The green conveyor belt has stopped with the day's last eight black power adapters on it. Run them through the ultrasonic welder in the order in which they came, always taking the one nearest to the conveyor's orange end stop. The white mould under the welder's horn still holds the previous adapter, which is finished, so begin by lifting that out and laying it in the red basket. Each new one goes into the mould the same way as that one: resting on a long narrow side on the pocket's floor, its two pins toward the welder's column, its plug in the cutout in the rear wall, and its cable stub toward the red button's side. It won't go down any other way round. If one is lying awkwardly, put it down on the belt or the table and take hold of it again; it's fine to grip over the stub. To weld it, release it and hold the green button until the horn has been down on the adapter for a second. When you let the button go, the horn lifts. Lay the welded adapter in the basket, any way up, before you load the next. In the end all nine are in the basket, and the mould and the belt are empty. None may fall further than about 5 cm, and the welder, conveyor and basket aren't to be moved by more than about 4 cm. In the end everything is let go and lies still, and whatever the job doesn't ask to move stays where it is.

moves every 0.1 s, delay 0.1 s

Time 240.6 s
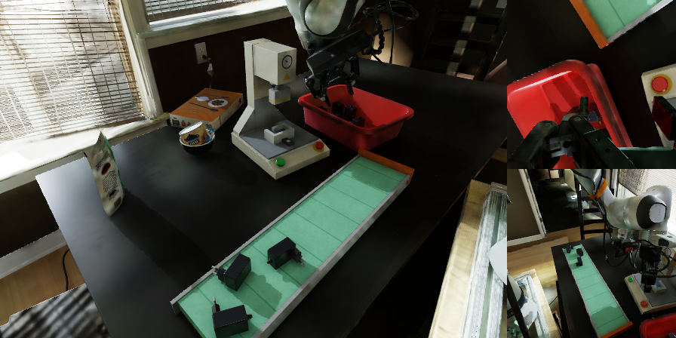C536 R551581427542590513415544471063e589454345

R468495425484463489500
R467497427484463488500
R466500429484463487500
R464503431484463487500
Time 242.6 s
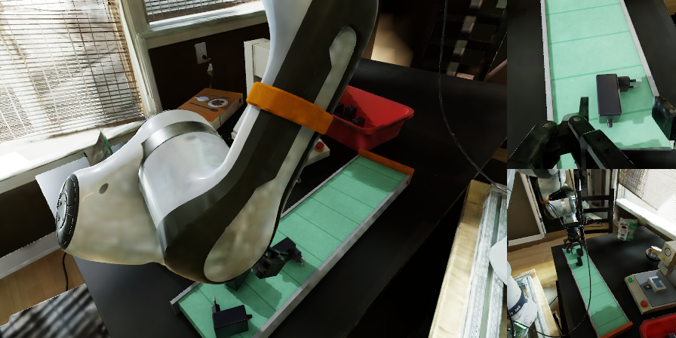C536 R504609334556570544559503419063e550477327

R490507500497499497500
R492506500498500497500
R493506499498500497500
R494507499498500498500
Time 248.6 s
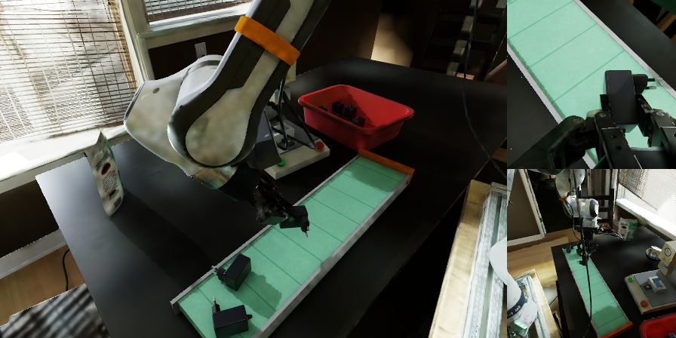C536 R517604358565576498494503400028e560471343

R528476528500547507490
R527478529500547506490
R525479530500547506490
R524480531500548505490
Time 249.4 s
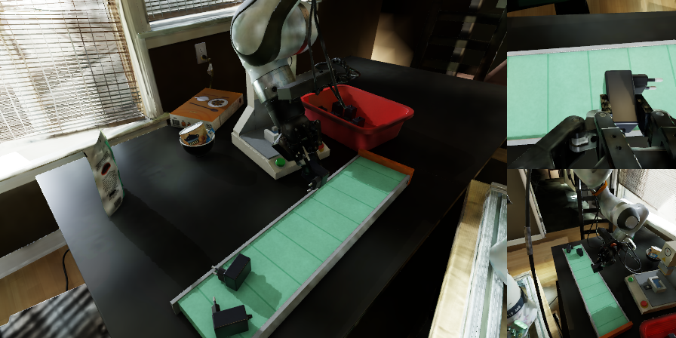C536 R532597384531581449414501449028e578464356

R519484540498548504490
R519484542498547503490
R520485546497547503490
R520485549497547503490
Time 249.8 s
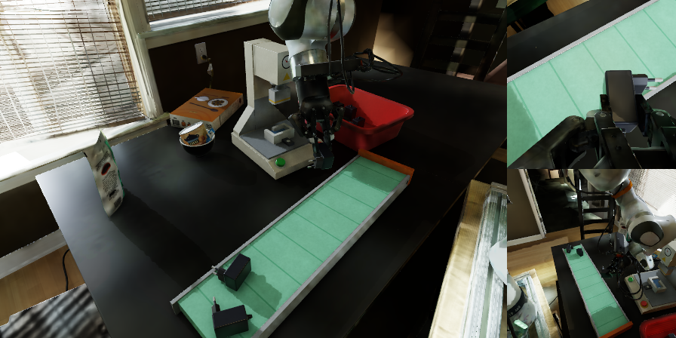C536 R540595399502580440400499495028e586463361

R518486554496547504490
R516486559496547504490
R509490567495546504490
R503494575494545504490
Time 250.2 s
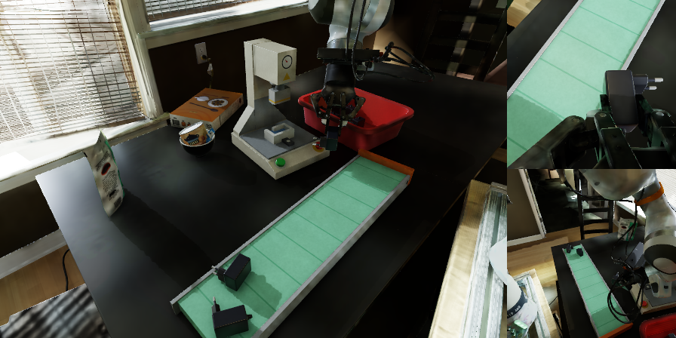C536 R548592418471577444409497542028e593465367

R488503582493543504490
R476510587493540504490
R459517586493534504490
R447522584494529504490
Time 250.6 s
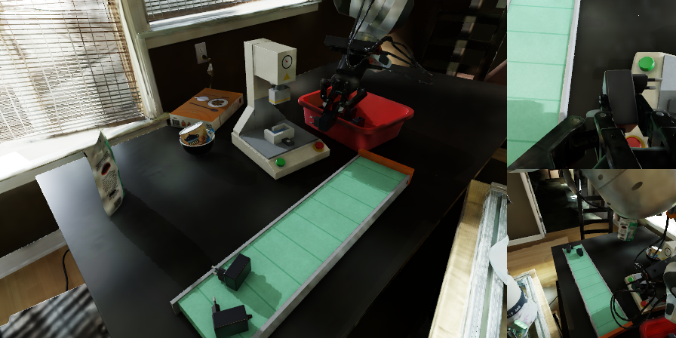C536 R546594438450574454431498572028e595471375

R441523573495522504490
R440522562496517504490
R450518547497511503490
R460513537498507503490
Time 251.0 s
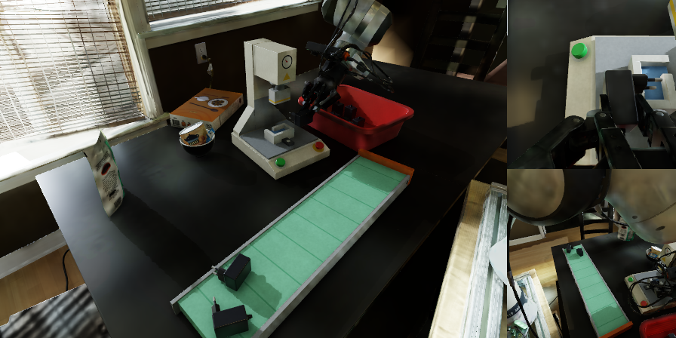C536 R530603456441571462446501584028e591485385

R471508526499504503490
R477505519500503503490
R483501513500502503490
R486498510500502503490
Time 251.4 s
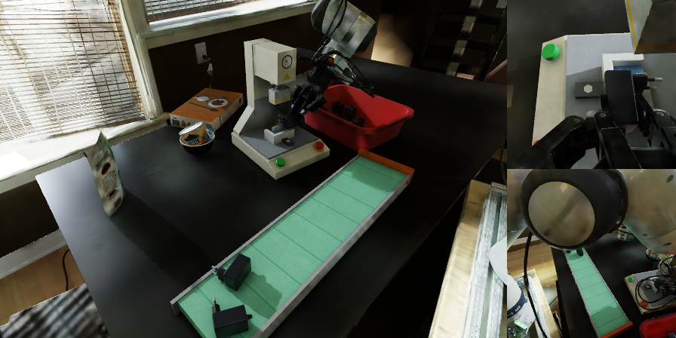C536 R525606460441571462448501585028e590491388

R488496508500502503490
R489494506500502503490
R490494505
R491494505
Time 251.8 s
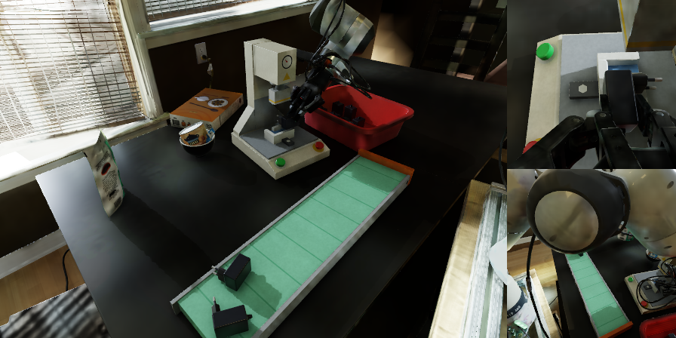C536 R525606461440571463448501585028e589492389

R491494505
R493495503
R495497501
R497499500
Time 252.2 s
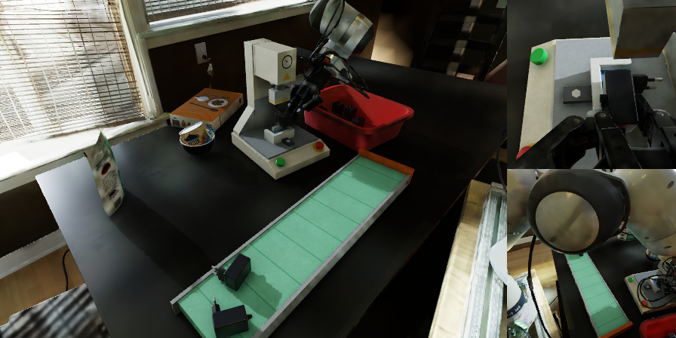C536 R523605462438570464449500586028e589493389

hold
hold
hold
R502499499
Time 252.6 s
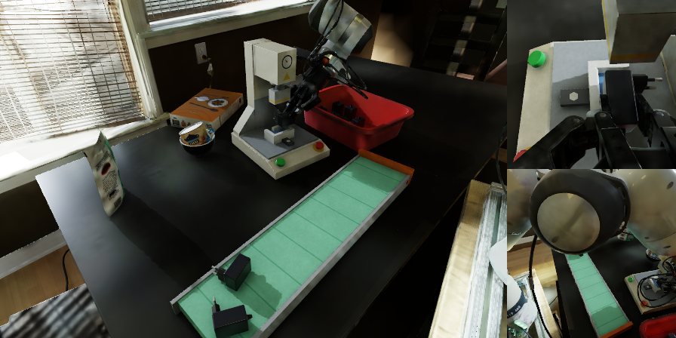C536 R522605462438569464449500586028e589493389

R502499499
hold
hold
hold
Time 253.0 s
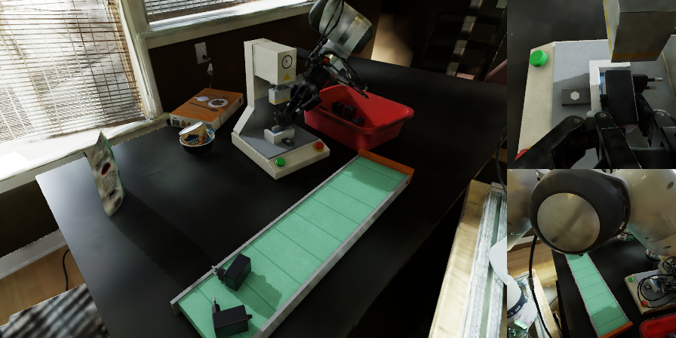C536 R523605462438569463449500586028e589493389

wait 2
R498500498
R496500497500499500490
R491501493500498499490
R486502490500497499490
R485503490500496499490
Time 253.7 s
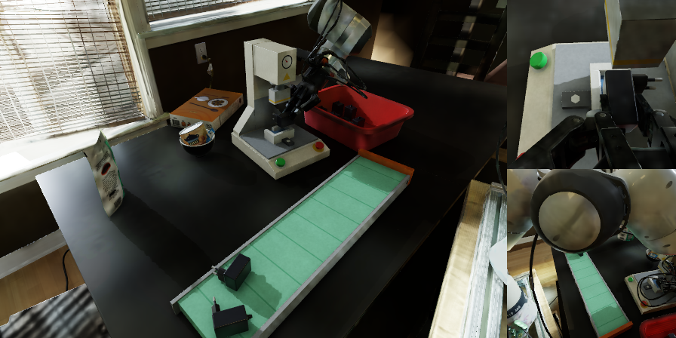C536 R520605460439569462447500585028e587493389

R487503491500497499490
R493503495
R498503498
R501503501
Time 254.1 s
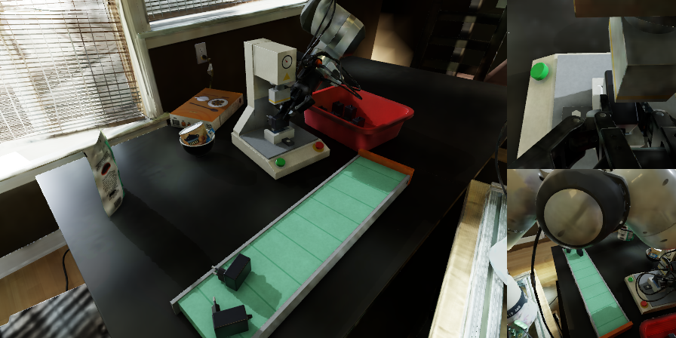C536 R517605458440569461446501584028e586493388

R502503501
R502503501
R502503501
R502504502
R502505502
R501508503
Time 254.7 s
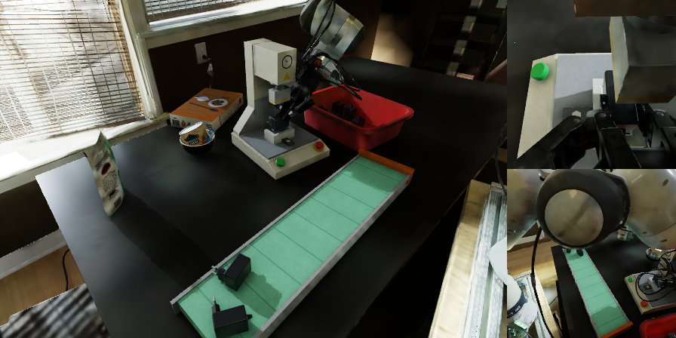C536 R517606458440569461446501584028e586494388

R501511503
R499513503
R498514502
R497512502
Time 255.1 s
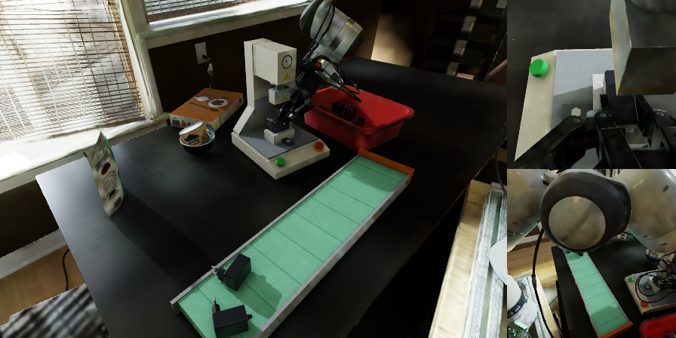C536 R516609458440569460446501584028e585495389

R498512501
R499509502
R499505502
R499504501
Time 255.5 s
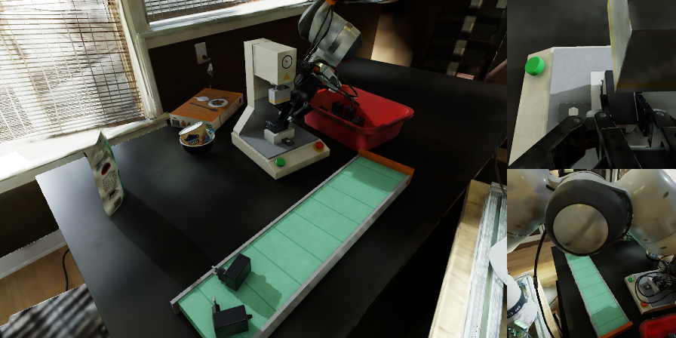C536 R516610458440569460446501584028e585497390

R500504501
R500504501
R500504501
R500504501
R500504501
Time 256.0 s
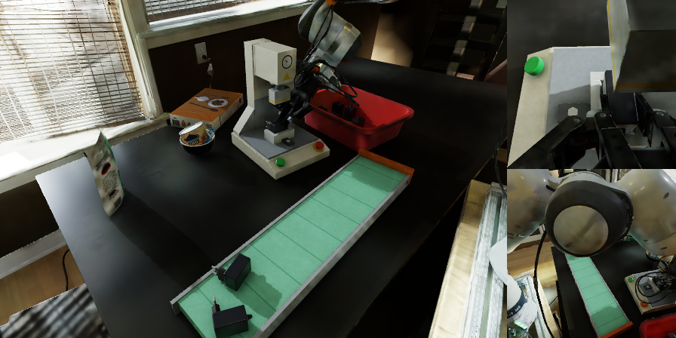C536 R516610458440569460446501584028e586497390

R500504501
R500504501
R500504501
R500502500500500500520
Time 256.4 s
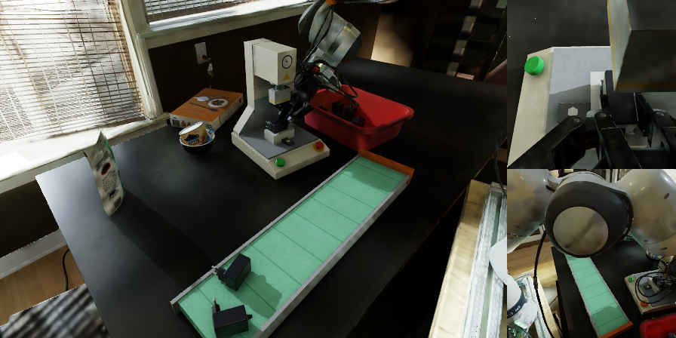C536 R516610458440569460446501584028e586497390

R501500500500500499520
R501500500500500499520
R501498499499500500512
R504492501
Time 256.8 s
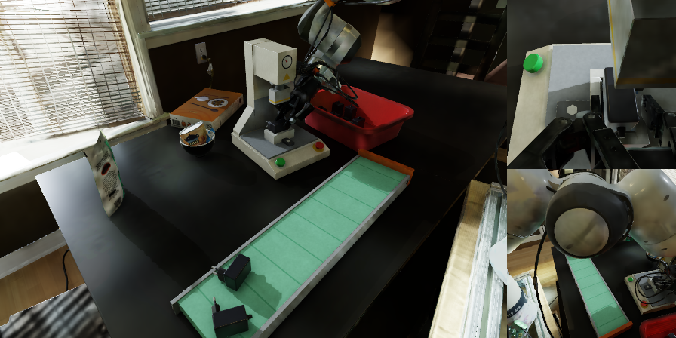C536 R516612459440570461446501584048e586497390

R507487504
R517477508
R525468510
R537466495499500500500
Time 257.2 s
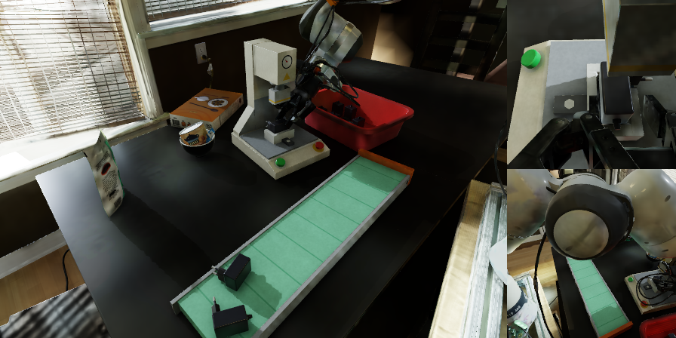C536 R519610462440570462446500584047e587496390

R546466479499499499500
R553473453499499498460
R557478432500498498460
R555485415501498497460
